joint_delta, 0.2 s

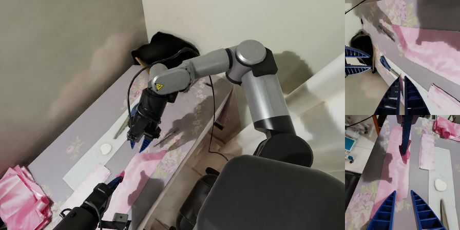R joints -87 -71 72 -100 49 -56 25, 375 -29 140, -6 70 -71, 98 18 9, 29. L joints -38 75 -26 -115 -68 -58 47, 363 104 118, 12 -74 -66, -8 66 -75, 6. Camera 192 5 757, 22 -33 -92, -82 -57 1

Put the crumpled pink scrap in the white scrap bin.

R489478485509481469492501 L528543520472493513500494
